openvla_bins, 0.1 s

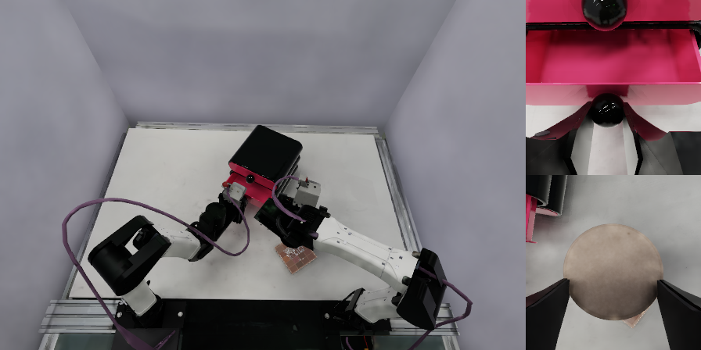R 102 137 829, 23 -20 95, 94 30 -17, 79. L -71 86 950, 46 -57 68, 88 42 -24, 28. Camera 938, 3 -55 -84

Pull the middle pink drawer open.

128 128 128 128 128 128 112 124 135 123 127 127 127 0
